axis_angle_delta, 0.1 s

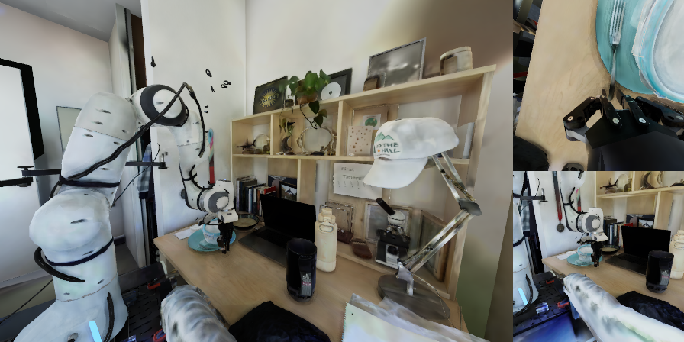R 451 98 29, 0 0 -100, 81 59 0, 30. Camera 89 -570 505, 64 76 -12, 77 -64 0

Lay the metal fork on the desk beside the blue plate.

position: 0.0 0.0 0.0; rotation: -0.53 -0.70 -0.48 0.1; gripper: 2.7
